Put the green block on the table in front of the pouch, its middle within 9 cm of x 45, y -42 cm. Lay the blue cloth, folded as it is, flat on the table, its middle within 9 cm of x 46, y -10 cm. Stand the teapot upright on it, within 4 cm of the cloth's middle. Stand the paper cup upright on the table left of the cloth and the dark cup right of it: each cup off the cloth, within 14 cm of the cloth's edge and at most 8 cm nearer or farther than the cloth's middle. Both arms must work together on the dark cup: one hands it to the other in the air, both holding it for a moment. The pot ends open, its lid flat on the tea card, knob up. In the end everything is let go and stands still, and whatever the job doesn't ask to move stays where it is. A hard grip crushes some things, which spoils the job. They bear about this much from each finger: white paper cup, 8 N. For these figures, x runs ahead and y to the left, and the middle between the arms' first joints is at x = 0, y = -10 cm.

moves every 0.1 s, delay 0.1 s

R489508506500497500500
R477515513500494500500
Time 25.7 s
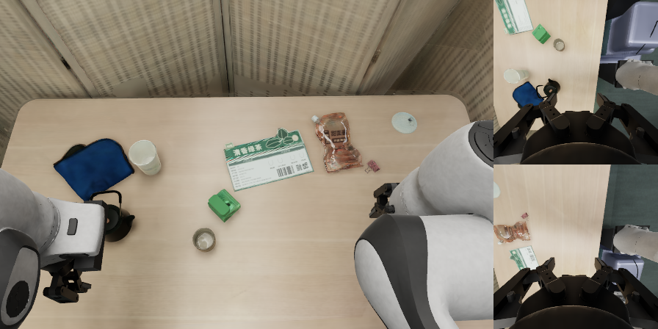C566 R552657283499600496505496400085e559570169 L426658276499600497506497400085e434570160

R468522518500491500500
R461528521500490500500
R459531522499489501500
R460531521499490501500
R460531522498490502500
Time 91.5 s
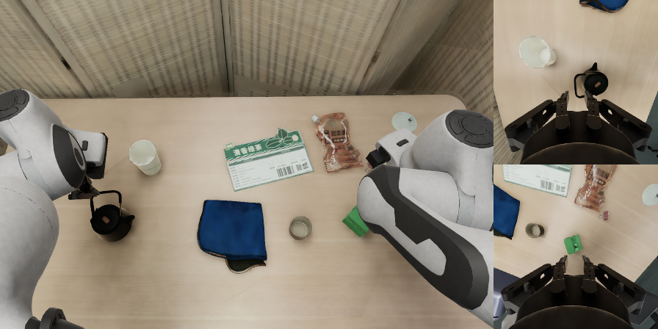C566 R570689310500600500588500547032e558563211 L402698326499600500506500400035e445574234

L500500504
L500500502
hold
hold
hold
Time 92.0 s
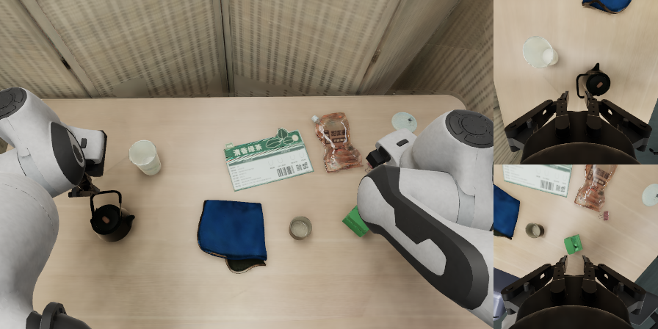C566 R570689310500600500588500547032e558563211 L402698327500600500507500400035e445574234

L500512499500498500500
L500521499500496500500
L498528499500495500500
L496523500500496502500
L495521502501498502500
L496517504501499502500
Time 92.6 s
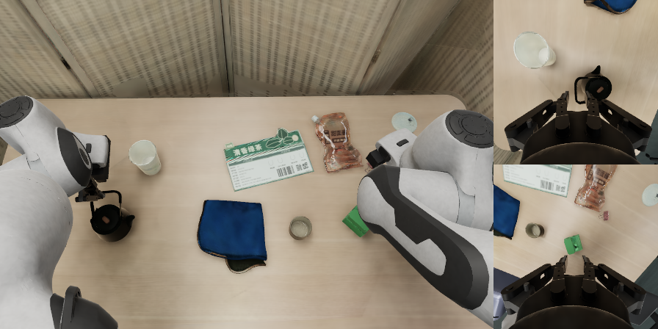C566 R570689310500600500588500547032e558563211 L403704326502600499511499401035e446576238

L496515505
L496512505502500502500
L496509505503500503500
L496507505503500502500
L497507504503500502500
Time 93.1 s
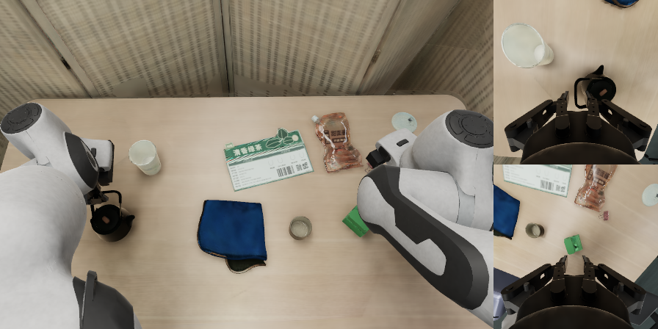C566 R570689310500600500588500547032e558563211 L403710326502600498512498401035e447579242

L496508504
L496508503
L496506503
L497503504
L497501504
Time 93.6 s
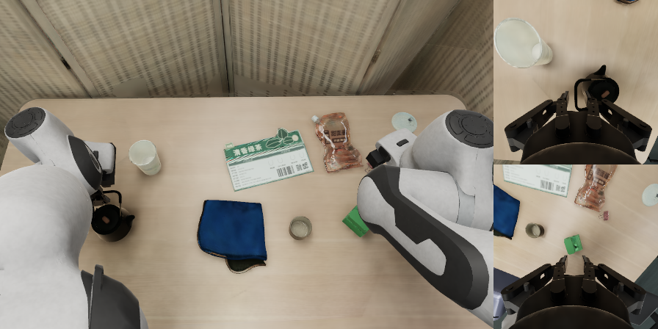C566 R570689310500600500588500547032e558563211 L403713326502600498512498401035e448581244

L497499504
L497499504
L497499504
L498499503
hold
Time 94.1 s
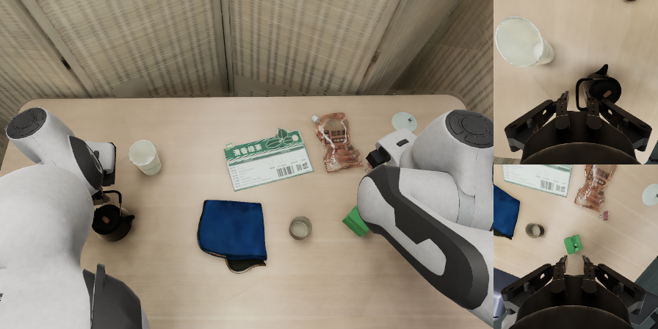C566 R570689310500600500588500547032e558563211 L402713327501600500512500401035e448581244

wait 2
L500501498
L500501498
L500501498
L500500498
hold
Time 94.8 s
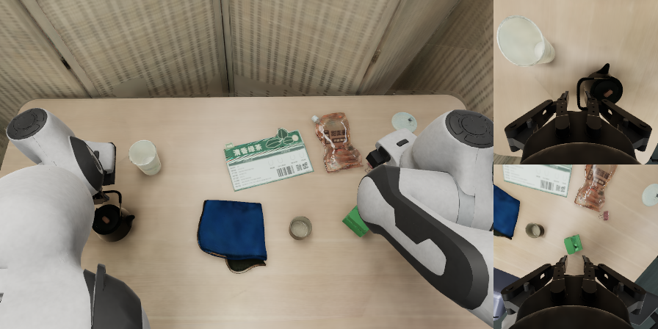C566 R570689310500600500588500547032e558563211 L402713327500600500512500401035e448581244

L500499499500500500465
L501499499500500500465
L501499500500500500469
L501499500500500500478
L501499500500500500487
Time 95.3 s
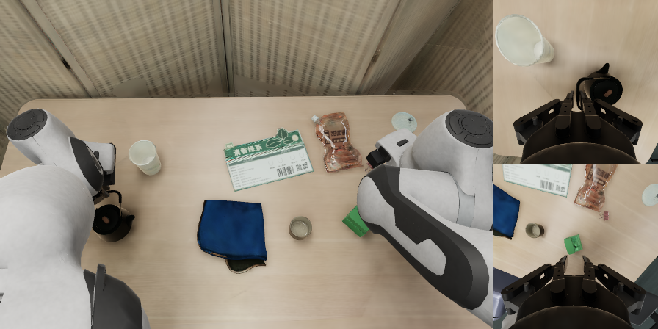C566 R570689310500600500588500547032e558563211 L402713327500600500512500401010e448581244

L501499500500500500494
L501499500500500500494
L501499500500500500494
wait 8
L501488500
L501478500
L506462499
L511448496
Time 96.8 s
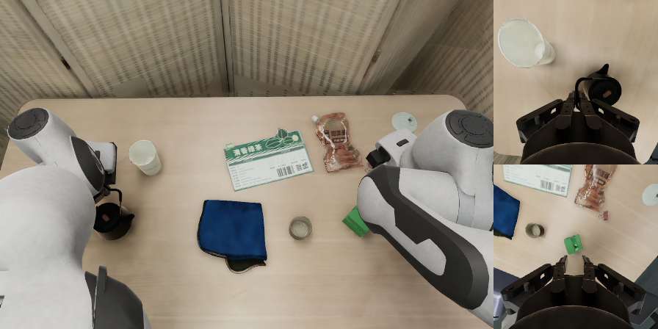C566 R570689310500600500588500547032e558563211 L403711328499600501511501401006e448580242

L525454492
L538465487499498497494
L545479484498498497494
L547489482497499498494
L546493483497499499494e492487478
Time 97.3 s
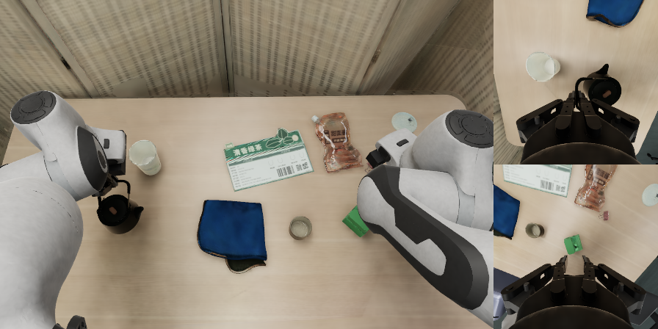C566 R570689310500600500588500547032e558563211 L414699328499600502511502401006e448574233

L544494485e492489481
L543494487
L543493489
L544493490
L544494491
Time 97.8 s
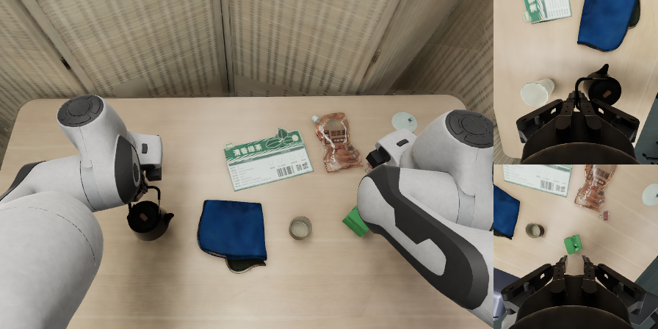C566 R570689310500600500588500547032e558563211 L433699324499600499510500401006e449571227

L544494491
L544495492
L544495492
L543494492
L543494493
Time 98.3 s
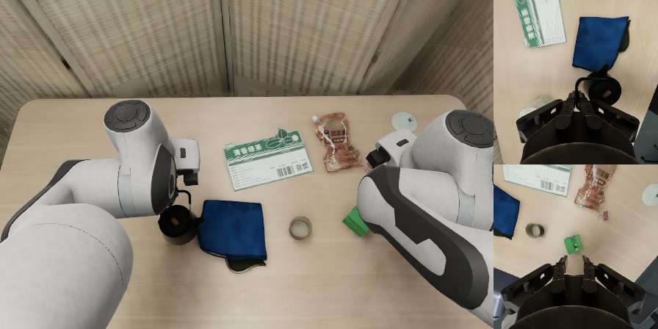C566 R570689310500600500588500547032e558563211 L452699321500600499510499401006e451570224

L543494493
L543494494
L543494495
L541498497
L537501500e509504502
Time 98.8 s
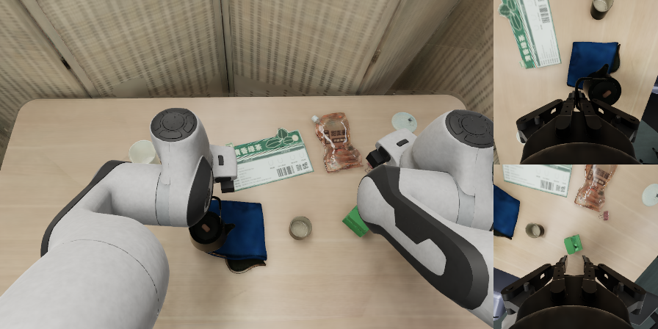C566 R570689310500600500588500547032e558563211 L470700317500600499510499400006e455570222

L531504502e511506505
L523506505
L512509508501497501494
L505512511501497501494
L501512512500497501494
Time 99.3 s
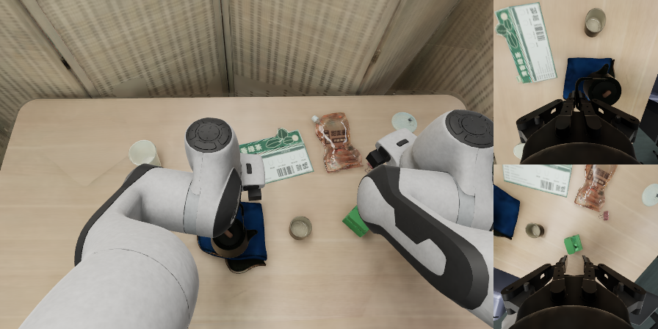C566 R570689310500600500588500547032e558563211 L481702315500600500509500400006e458571221

L500512511
L501510511
L502509511
L501509511
L500506512
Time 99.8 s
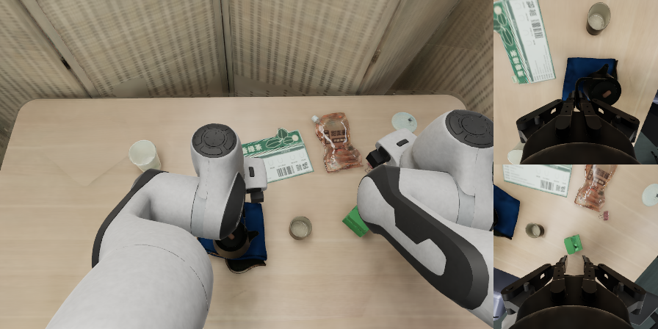C566 R570689310500600500588500547032e558563211 L482706315499600500511500401006e461573223

L500505512
L499504512
L500502511
L500501511
L500500511
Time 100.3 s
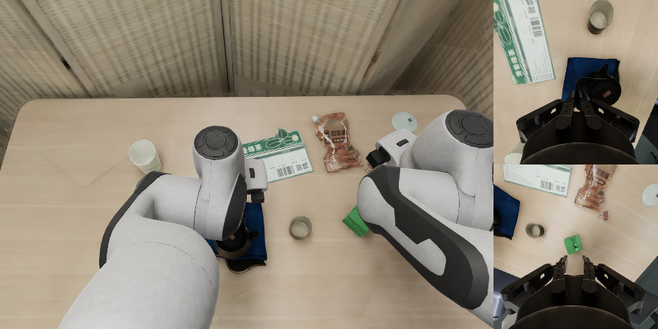C566 R570689310500600500588500547032e558563211 L482708315499600500512500401006e462574224

L500500511
L500500510
L499500509
L499501506
L500501503
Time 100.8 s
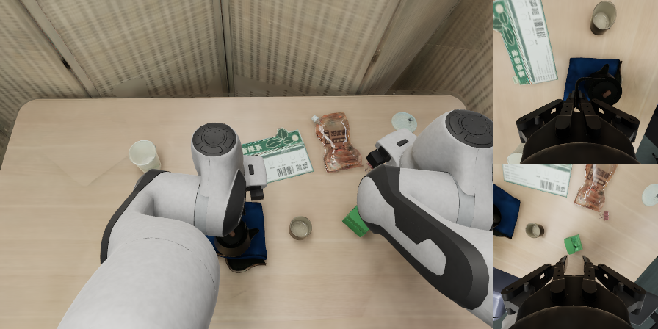C566 R570689310500600500588500547032e558563211 L482708317500600500512500401006e463575225

hold
hold
hold
hold
hold
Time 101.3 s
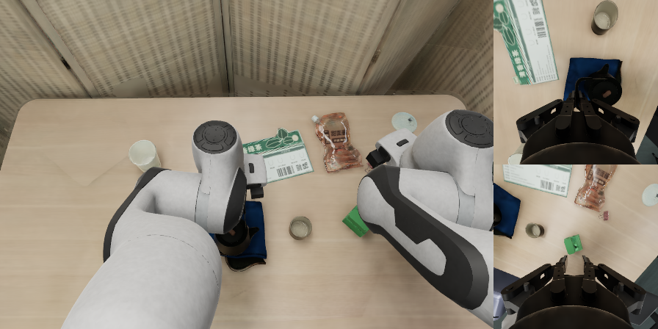C566 R570689310500600500588500547032e558563211 L482708318500600500512500401006e463575225

L499499499500500500540
L499499499500500500540
L499499499500500500540
L499500499500500500540
L498501498500500500540
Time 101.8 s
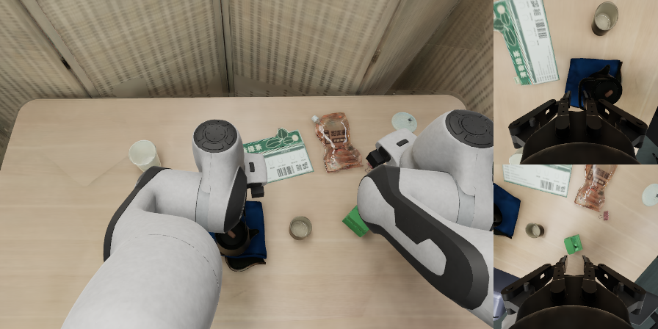C566 R570689310500600500588500547032e558563211 L482708318500600500512500401030e463575226

L498502497500500500540
L498502497500500500540
L498502497500500500534
L498502497500500500526
L499501497500500500518
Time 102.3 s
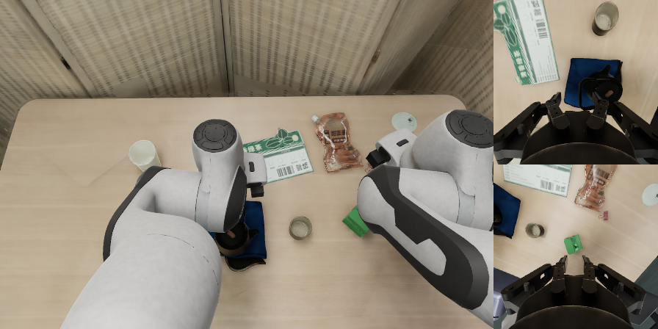C566 R570689310500600500588500547032e558563211 L482708318500600500512500401071e463575226

L499501498500500500509
hold
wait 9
L500491500
L500483500
L492472504
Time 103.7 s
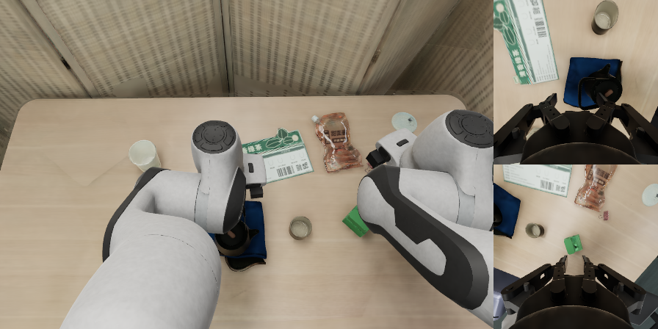C566 R570689310500600500588500547032e558563211 L482708318500600500512500401085e463575225

L484463508
L472467513
L464473518
L462481520
L460489523498500503500
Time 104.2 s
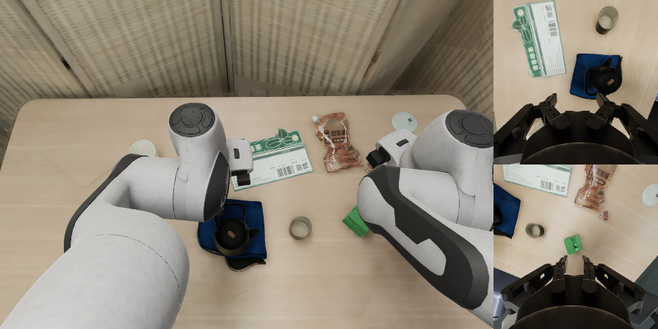C566 R570689310500600500588500547032e558563211 L475698322502600502512502401085e457572223

L458494525498501503500
L460496526497501503500
L459499528497501503500
L459501530497500503500
L462503530497500503500
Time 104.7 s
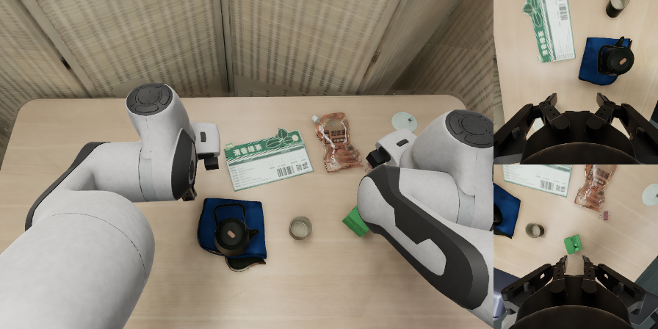C566 R570689310500600500588500547032e558563211 L459695330502600502512502401085e453572227

L462504531497500503500
L462504532497500503500
L464505531497501503500e503517529
L463505532497501502500e501518531
L464505531497500502500
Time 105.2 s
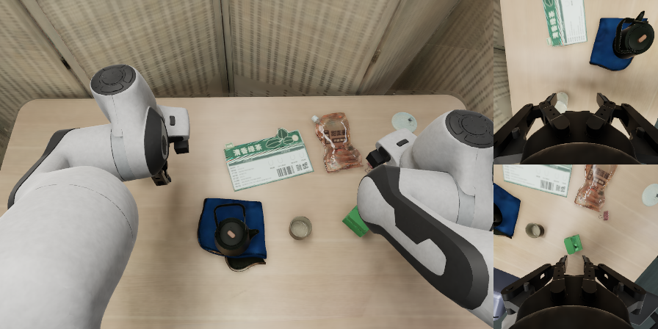C566 R570689310500600500588500547032e558563211 L444695339501600503512503401085e453575233

L466505530497500502500
L477505524497500501500
L482506521497501501500
L486506519496501501500
L486506517496500501500
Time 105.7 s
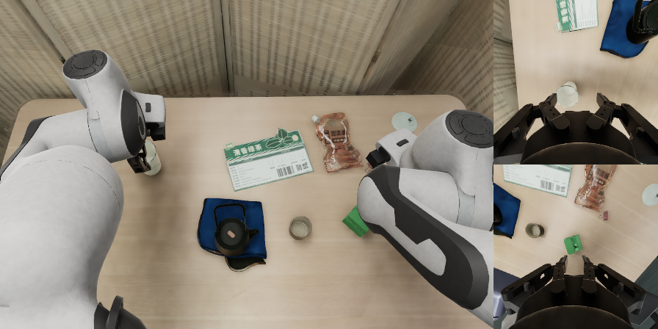C566 R570689310500600500588500547032e558563211 L432694346501600503512503401085e451579239

L487506516497500501500
L488506515497500501500
L490506513497500501500
L492505512497500500500
L493505511497500500500
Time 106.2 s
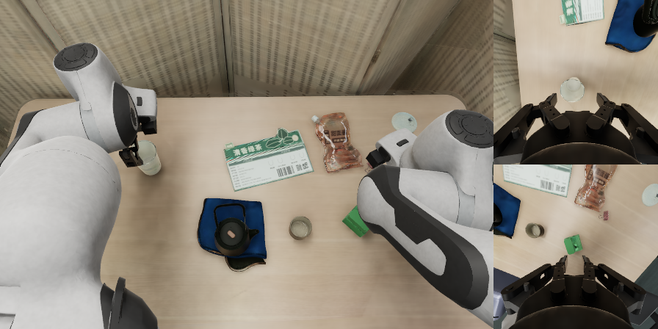C566 R570689310500600500588500547032e558563211 L427695349500600503512503401085e451581243

L493505510497500500500
L493505509496500500500
L496505508496500500500
L498505507497501500500
L500505506497501500500
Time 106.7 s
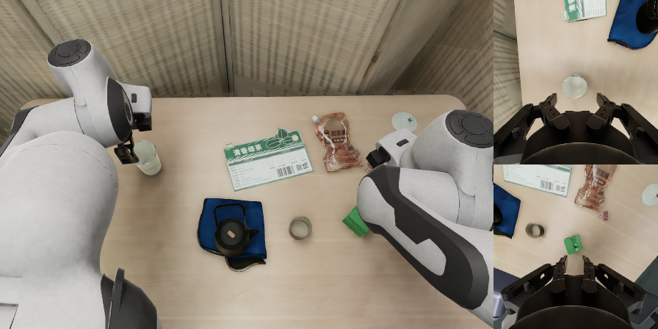C566 R570689310500600500588500547032e558563211 L424695351500600503512503401085e451582244

L500505505497500500500
L500505505497500500500
L500505505497500500500
L499505505
L499504504
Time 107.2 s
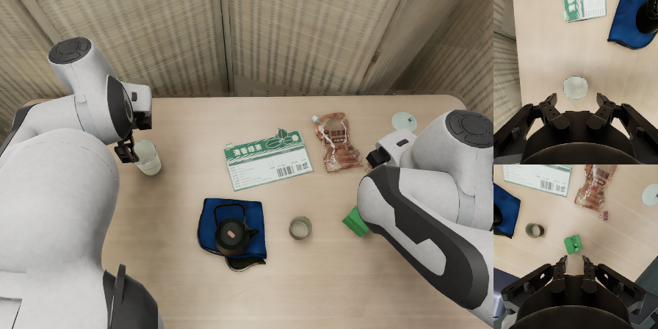C566 R570689310500600500588500547032e558563211 L424695352500600501512501401085e451583245

L500502502
hold
hold
L500498499
L500498498
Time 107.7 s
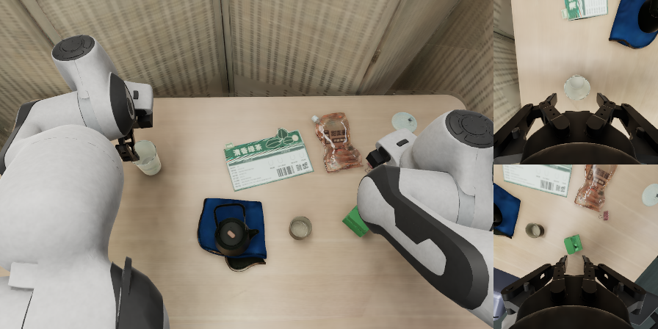C566 R570689310500600500588500547032e558563211 L424696353500600500511500401085e451585247

L500498498
L500499498
L500499498
L500499498
L500499498
L500499498
L500499498
L500499498
L500499498
L500499498
L500499498
L500500498
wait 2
L500513500
L500523500
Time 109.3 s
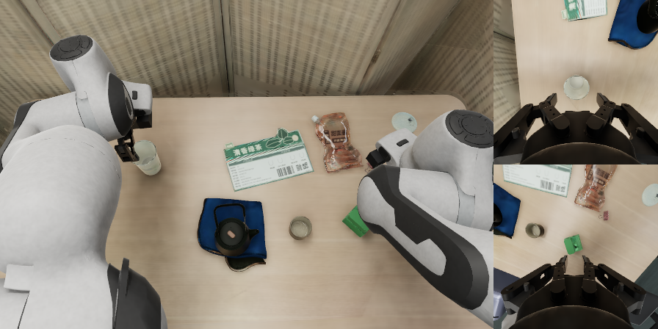C566 R570689310500600500588500547032e558563211 L424696352501600500512500401085e451584247

L500531501
L499530504
L498530507
L498526509502502502500
L498523509502502502500
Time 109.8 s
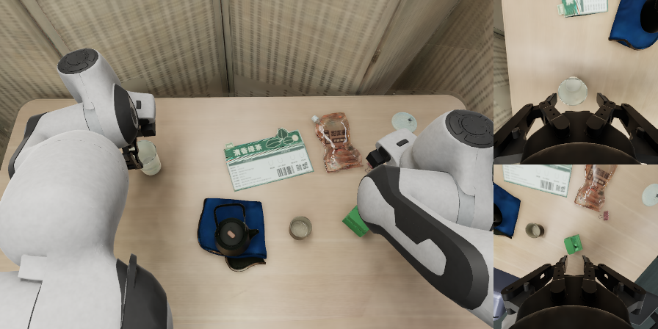C566 R570689310500600500588500547032e558563211 L425703350502600498513498401085e451586249

L497520509502502502500
L497518509
L497517509
L497516509
L498515509
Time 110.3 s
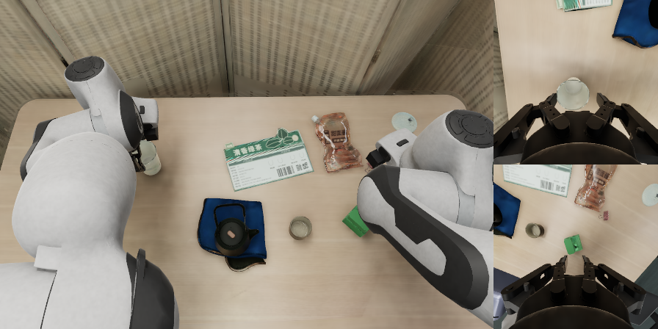C566 R570689310500600500588500547032e558563211 L425708350501600499513498401085e452588250

L498514509
L498513508
L498514508
L498514507
L498514507
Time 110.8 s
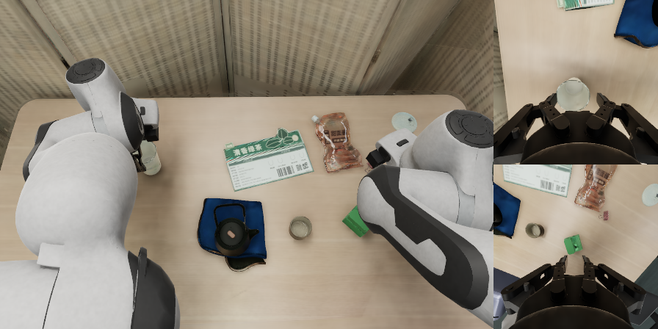C566 R570689310500600500588500547032e558563211 L425709351501600499514499401085e452589251

L498514506
L498514506
L498514506
L498514506
L498513505
L498510504
L499505504
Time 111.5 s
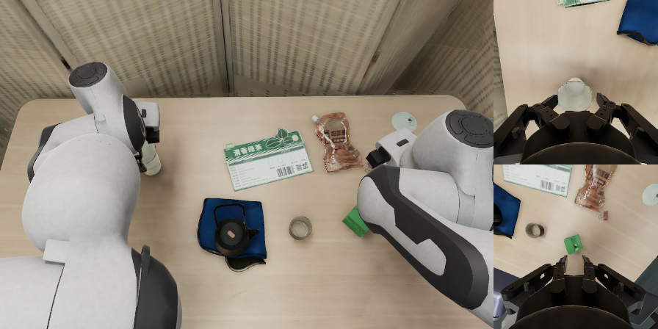C566 R570689310500600500588500547032e558563211 L424712351500600500512500401085e452590252

L500499505
L500495504
L500494503
L500495501
L500496499
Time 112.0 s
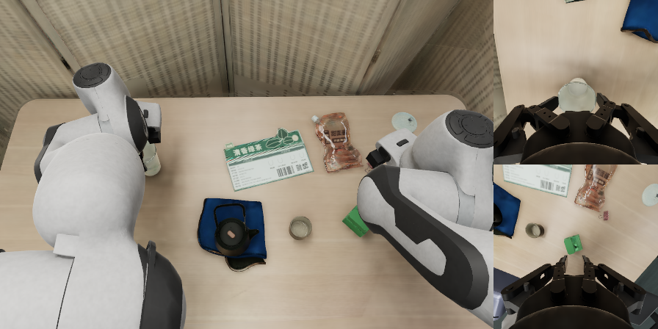C566 R570689310500600500588500547032e558563211 L424713353499600500511500401085e453592253

L501498497
L501498496
L501498496
L501498496
L501498496
L501498496
L501499496
L500499497
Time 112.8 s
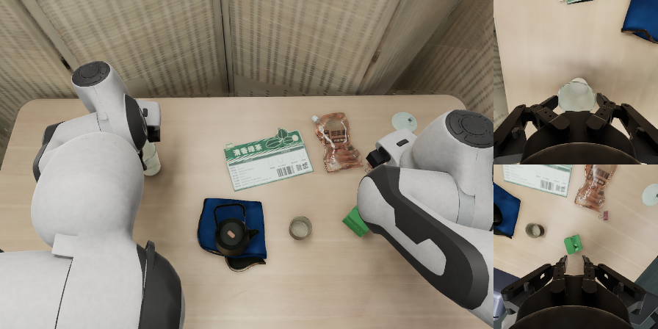C566 R570689310500600500588500547032e558563211 L424712353500600501512501401085e453592253

L500500497
L500500497
L499501498
L500501498
L500501499500500500478
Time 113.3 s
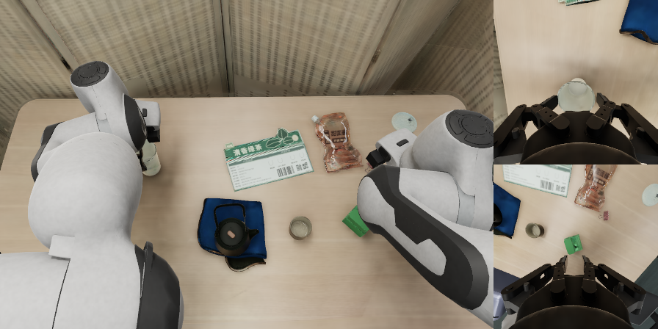C566 R570689310500600500588500547032e558563211 L424712353500600500512500401085e453591253

L500500500500500500478
L500500500500500500482
L500499501500500500491
hold
L500500502
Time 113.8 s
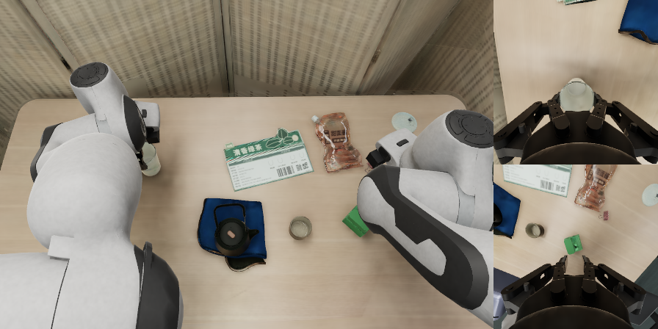C566 R570689310500600500588500547032e558563211 L424712352500600500512500401063e452591253

L500500502
L500499502
L500499502
L500499502
L500499502
L500499502
L500499502
L500499502
L500499502
L500500502
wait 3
L500491501
L500481501
L503470490
L506462478
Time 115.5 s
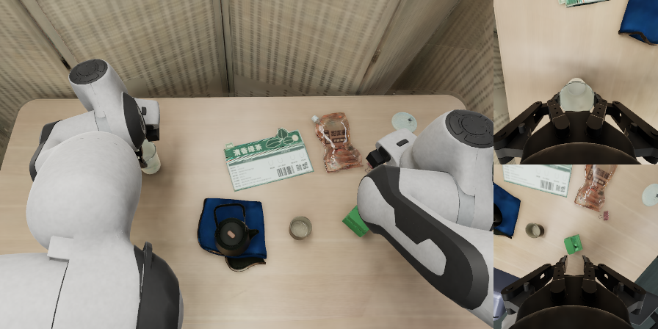C566 R570689310500600500588500547032e558563211 L424710353500600500512500401064e453590252

L511468463
L514479449
L515489442
L515496440
L514499440
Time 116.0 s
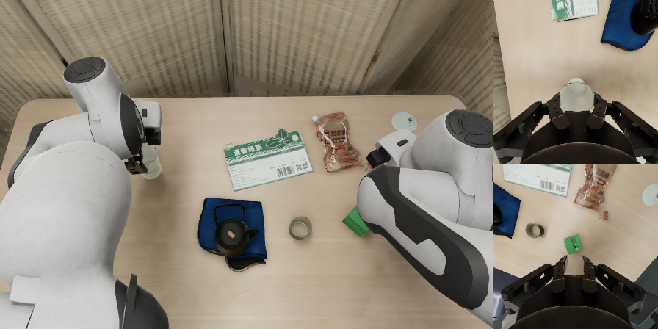C566 R570689310500600500588500547032e558563211 L429701343500600499511499401064e453581242

L514499442
L515498442
L516498442
L517498444
L518501444503499499500
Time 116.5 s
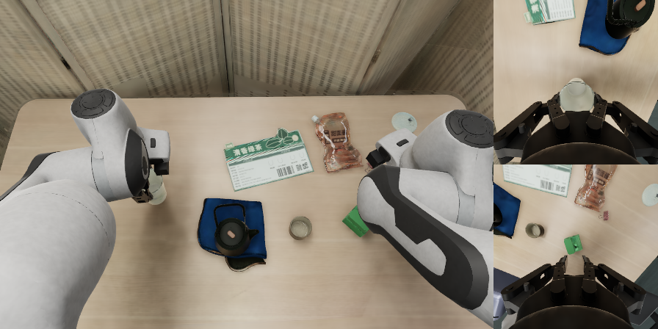C566 R570689310500600500588500547032e558563211 L434702326499600498511498401064e449573230

L518504446503499498500
L517506451503499498500
L514505461503500497500
L511509471503500497500
L509511479503500498500
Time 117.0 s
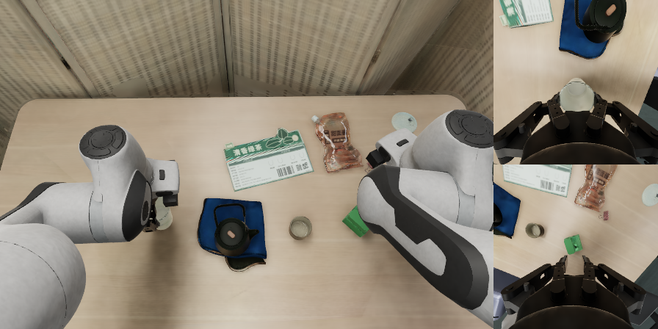C566 R570689310500600500588500547032e558563211 L439703310498600498512498401064e441567221

L507514483
L507514486
L507513490
L506513494
L506513497
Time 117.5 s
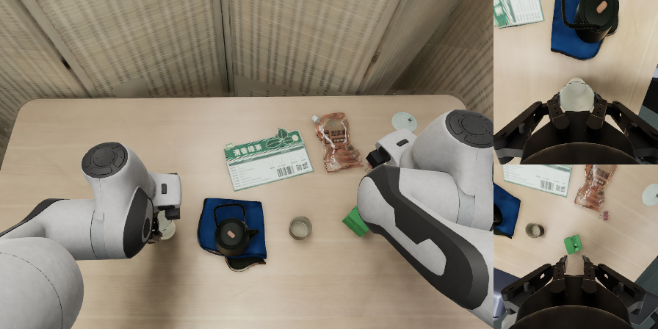C566 R570689310500600500588500547032e558563211 L440707306500600498511498401064e440567220

L504512498
L503512498
L502512498
L501511499
L501511499
